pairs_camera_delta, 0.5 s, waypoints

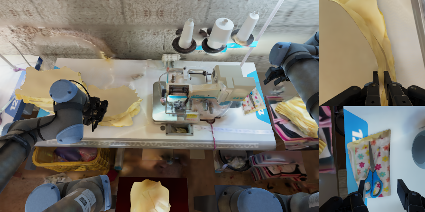R 517 -110 865, -17 44 88, -99 -6 -16, 48. L -288 43 871, 4 30 95, -29 92 -28, 10. Camera 866, 1 -45 -89

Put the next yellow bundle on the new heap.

R: position x=+0 y=+0 z=+0 grip=+1 | L: position x=+27 y=-130 z=-64 rotation rx=+0.0 ry=-1.0 rz=-2.0 grip=-10
